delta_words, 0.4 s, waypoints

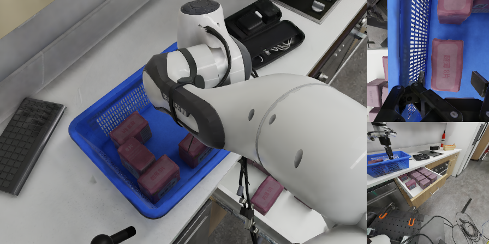R 11 747 401, 0 98 -18, -74 12 66, 74. Camera 851, -4 87 50, 100 4 0

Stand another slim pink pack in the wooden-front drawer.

R left 1 down 38 near 1 tipaway 1 tipleft 1 close 1
